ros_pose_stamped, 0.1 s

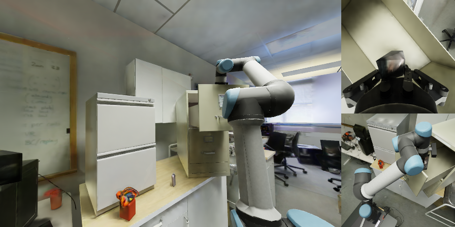R 469 -310 634, 21 -12 -97, -93 -33 -16, 34. Camera -33 511 543, 81 -59 3, -59 -81 -2
pose: {position: {x: 0.4691, y: -0.3102, z: 0.6341}, orientation: {x: -0.807, y: 0.578, z: -0.120, w: 0.010}}
gripper: {position: 0.0341}

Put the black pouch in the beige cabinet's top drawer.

pose: {position: {x: 0.4615, y: -0.3085, z: 0.6234}, orientation: {x: -0.818, y: 0.568, z: -0.096, w: 0.018}}
gripper: {position: 0.0004}
